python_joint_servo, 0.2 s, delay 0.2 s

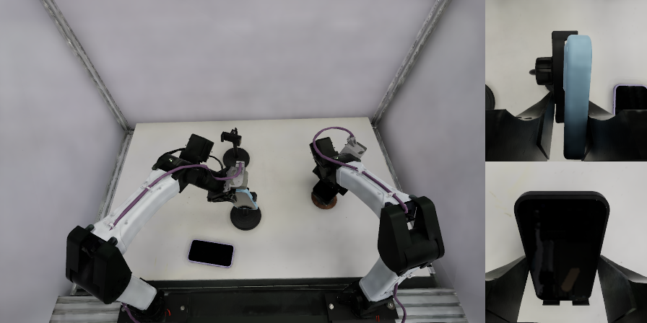R joints 15 100 71 -39 38 55, 385 -288 108, 45 -52 -72, -75 -66 1, 76. L joints -28 91 78 -48 45 61, 281 56 199, -3 -77 -64, -98 14 -12, 24. Camera -81 20 904, 57 2 -82, -1 -100 -2
right.servo_j([0.255, 1.741, 1.240, -0.687, 0.672, 0.969])
right.gripper.move(0.076)
left.servo_j([-0.482, 1.586, 1.362, -0.837, 0.789, 1.069])
left.gripper.move(0.024)

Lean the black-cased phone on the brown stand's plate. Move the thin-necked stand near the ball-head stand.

right.servo_j([0.268, 1.727, 1.206, -0.693, 0.661, 1.001])
right.gripper.move(0.035)
left.servo_j([-0.483, 1.593, 1.368, -0.857, 0.780, 1.076])
left.gripper.move(0.000)
